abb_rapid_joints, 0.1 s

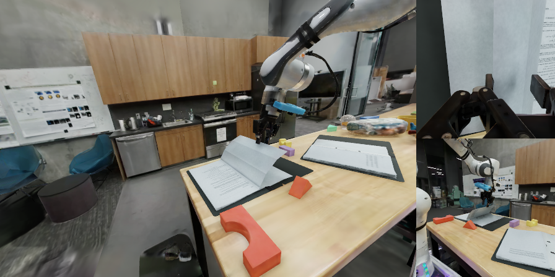R joints -5 -3 -4 -127 19 124 -10, 525 -20 140, 5 29 -96, 17 94 29, 45. Camera 152 499 369, 81 -51 -30, -56 -82 -10
MoveAbsJ [-4.8,-2.8,-3.8,-126.9,19.1,124.1,-9.6], vmax, fine, tool0;
g_MoveTo 45.5;

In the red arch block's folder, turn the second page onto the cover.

MoveAbsJ [-6.6,-1.2,-6.4,-130.0,26.2,125.9,-20.0], vmax, fine, tool0;
g_MoveTo 45.4;
